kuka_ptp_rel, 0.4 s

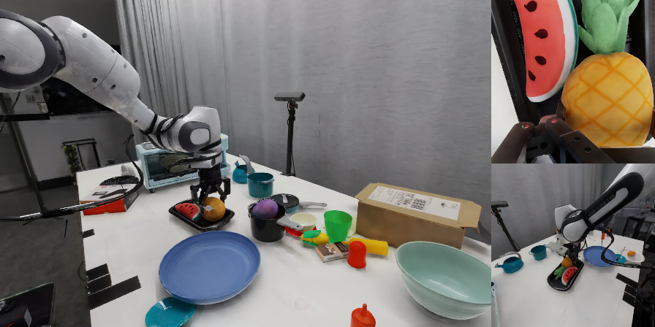R joints 20 43 -1 -87 1 129 107, 662 233 49, -3 -1 -100, 100 4 -3, 72. Camera 353 -469 440, 52 80 -29, 83 -56 -5

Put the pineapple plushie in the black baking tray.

PTP_REL {A1 0.06, A2 -0.10, A3 -0.04, A4 -0.02, A5 0.04, A6 -0.06, A7 0.01}
GRIP(32.6)
